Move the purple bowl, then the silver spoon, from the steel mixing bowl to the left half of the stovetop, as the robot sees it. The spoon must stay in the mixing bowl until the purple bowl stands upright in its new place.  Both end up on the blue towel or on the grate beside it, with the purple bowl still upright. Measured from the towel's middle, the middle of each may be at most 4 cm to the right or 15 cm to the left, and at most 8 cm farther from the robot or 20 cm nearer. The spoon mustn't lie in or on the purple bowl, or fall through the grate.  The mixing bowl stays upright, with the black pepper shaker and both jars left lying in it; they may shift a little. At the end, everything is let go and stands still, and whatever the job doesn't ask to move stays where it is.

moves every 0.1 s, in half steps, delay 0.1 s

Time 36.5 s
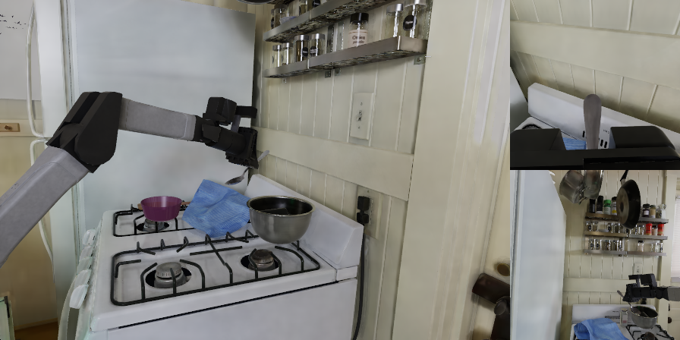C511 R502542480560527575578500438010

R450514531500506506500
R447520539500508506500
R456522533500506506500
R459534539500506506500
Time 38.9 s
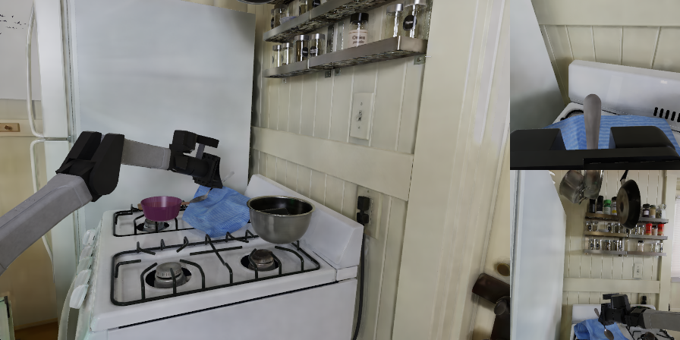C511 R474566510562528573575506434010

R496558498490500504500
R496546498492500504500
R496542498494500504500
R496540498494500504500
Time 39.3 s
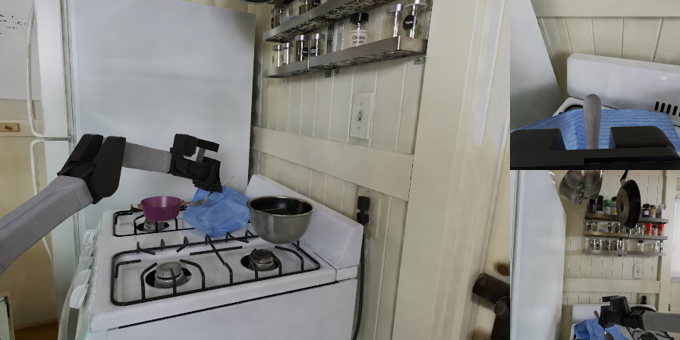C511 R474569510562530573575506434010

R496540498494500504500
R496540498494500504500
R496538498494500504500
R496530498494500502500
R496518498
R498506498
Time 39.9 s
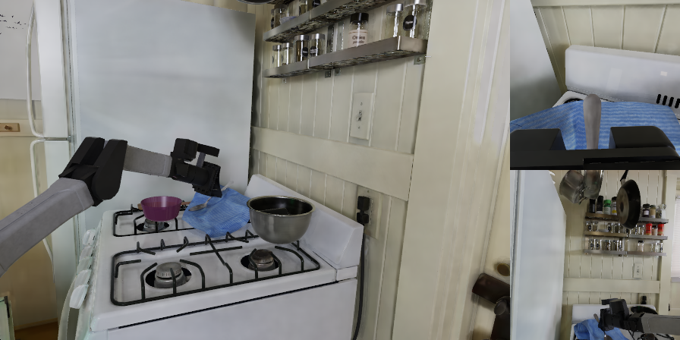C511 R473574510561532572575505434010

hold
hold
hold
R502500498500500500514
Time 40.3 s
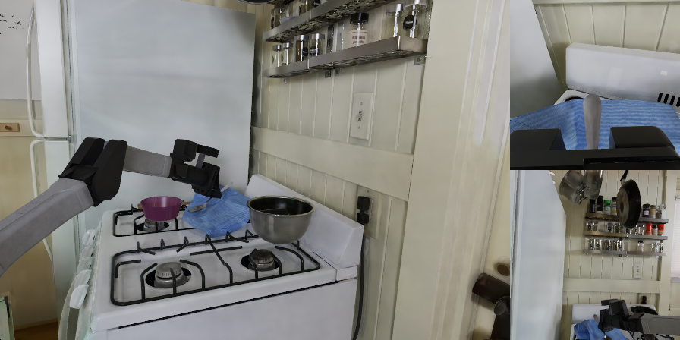C511 R473574510561532572575505434010

R502500498500500500512
R502500498500500500507
hold
hold
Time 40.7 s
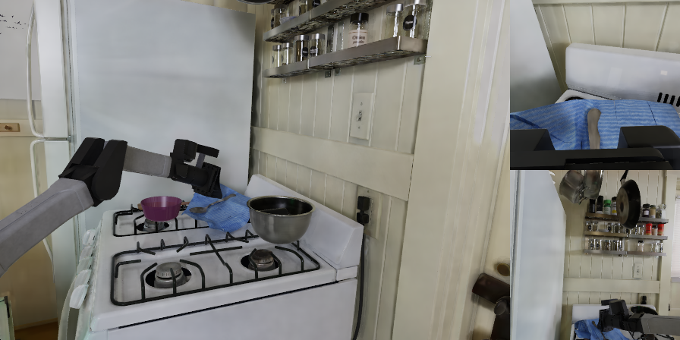C511 R473574510561532572575505434020

hold
hold
R502474500504500500500
R502450500508500498500
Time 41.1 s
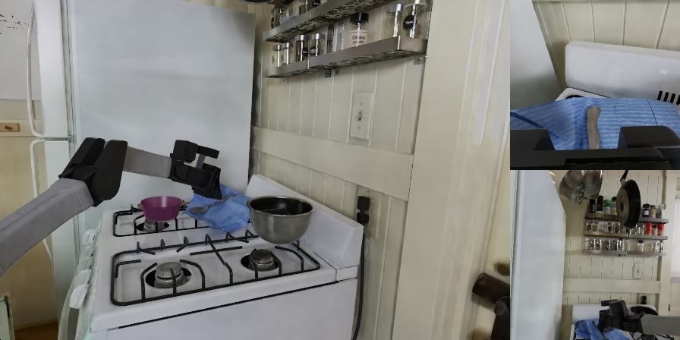C511 R473575509561533572575505434020

R498416490510500498500
R494382482512500498500
R483364462510500500509
R475358444508500502509
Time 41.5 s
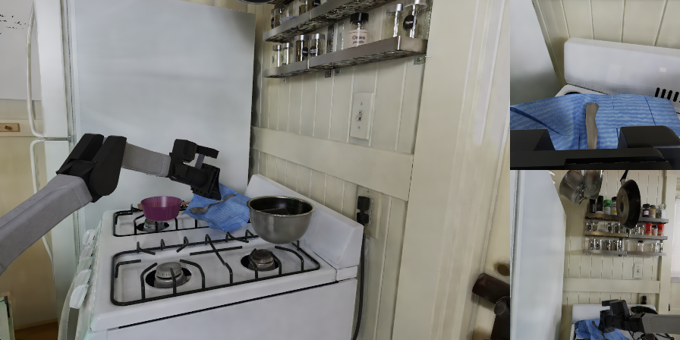C511 R472573507561535571575504434023

R469374434504500504500
R467398430498500508505
R463424428494500510505
R463436426492500512500
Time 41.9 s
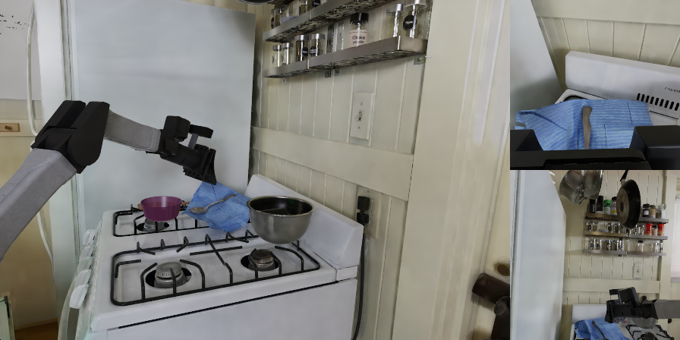C511 R468559496560539570574505433034

R473446452498498508500
R471438454500498506507
R467436444498498508507
R461434435494498510500
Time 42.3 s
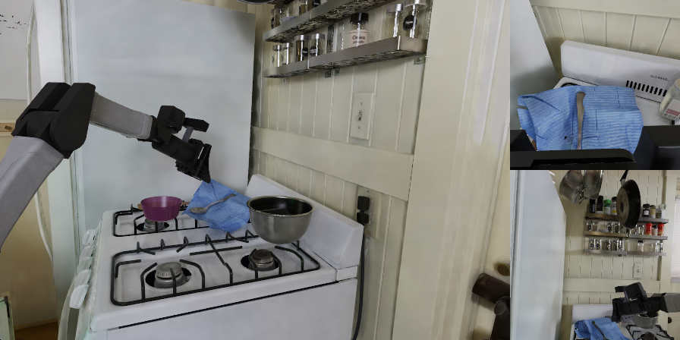C511 R464556486559547566574503432041

R471432456502498506500
R474432464506496506504
R472446464502496506500
R471458462498496508500
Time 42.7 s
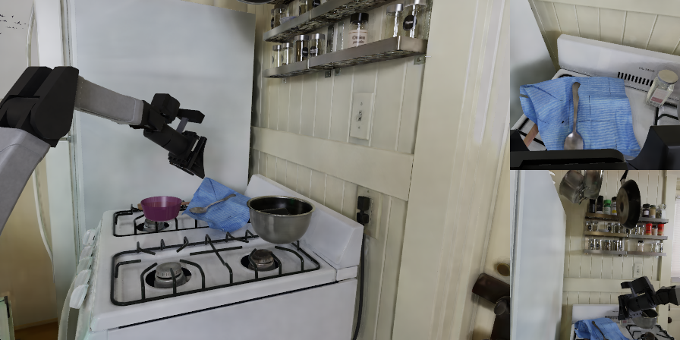C511 R460550477558552563573502431046

R474456468502496506500
R478456476504496506500
R478458478504496506500
R480460482504496504500
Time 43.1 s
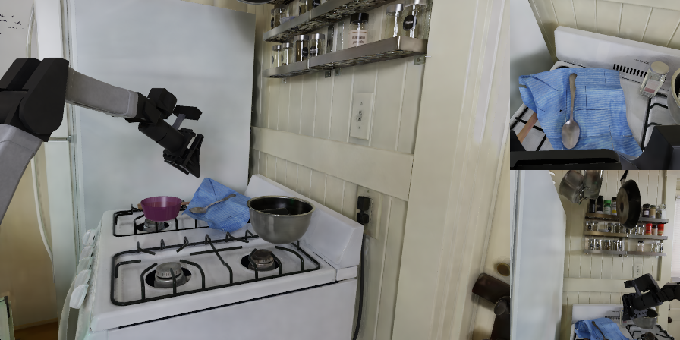C511 R458548472556556561573502431047

R482460484504496504500
R482462482504496504500
R482460484504496504500
R482460486506496504500
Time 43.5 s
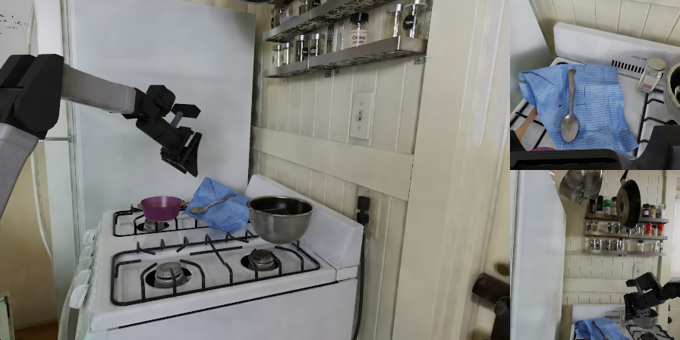C511 R457547470555558560573501431047

R486462490508496502500
R488464494508496502500
R488468496506496502500
R490468498506496502500
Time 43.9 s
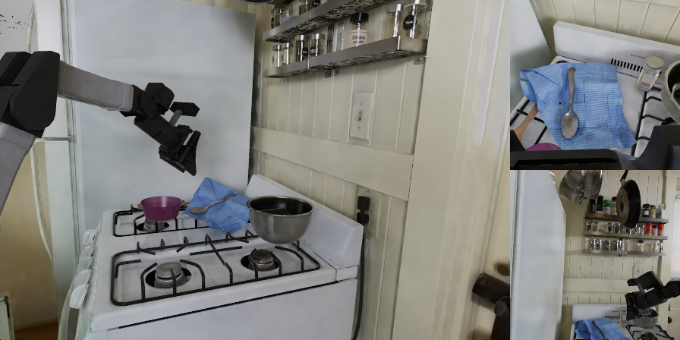C511 R456546468555558560573502431047

R490468498508496502500
R490468500508496502500
R492470500508498502500
R494478500
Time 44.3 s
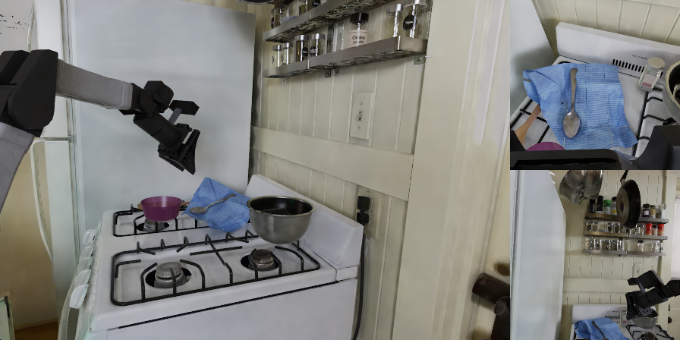C511 R455545468554558561573503432047

R498488500
hold
hold
hold
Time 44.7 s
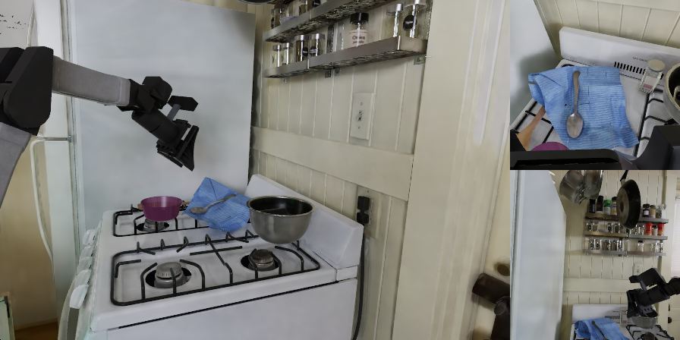C511 R454543468553557562574505433047

hold
hold
hold
hold
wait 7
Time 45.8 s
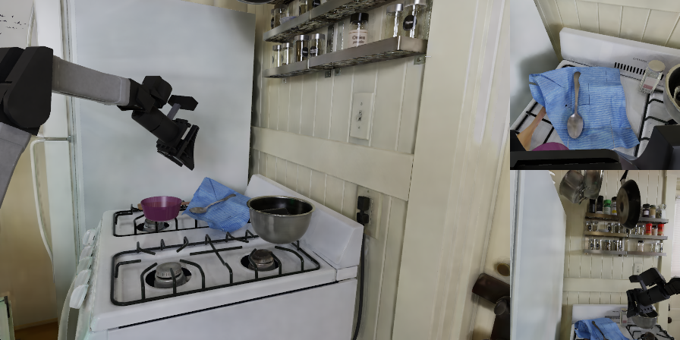C511 R454542468553557563574505433047

done
